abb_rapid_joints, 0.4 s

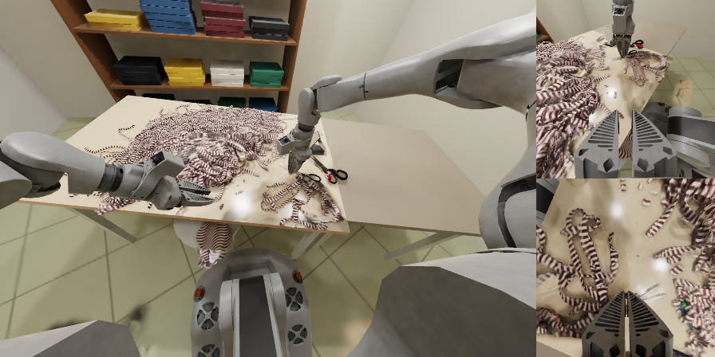R joints 55 -43 -130 -97 27 -27 55, 519 -220 33, 0 0 -100, 96 27 0, 4. L joints 72 66 -20 -146 -42 60 -43, 359 123 124, 26 -59 -77, -91 -40 0, 29. Base. Head -10 51. Camera 47 13 592, 61 -16 -77, -15 -98 9
T_ROB_R: MoveAbsJ [55.4,-42.9,-130.2,-97.0,26.5,-27.3,55.1], vmax, fine, tool0;
T_ROB_R: g_MoveTo 4.1;
T_ROB_L: MoveAbsJ [72.4,66.3,-20.0,-146.3,-41.6,59.8,-42.7], vmax, fine, tool0;
T_ROB_L: g_MoveTo 29.2;
Set_base [0.0,0.0,0.0];
Set_head [-10.3,51.3];

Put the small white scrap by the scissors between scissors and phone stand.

T_ROB_R: MoveAbsJ [55.9,-43.1,-130.2,-97.2,26.6,-27.5,55.4], vmax, fine, tool0;
T_ROB_R: g_MoveTo 0.7;
T_ROB_L: g_MoveTo 29.9;
Set_base [-0.3,-0.3,0.0];
Set_head [-10.3,51.2];
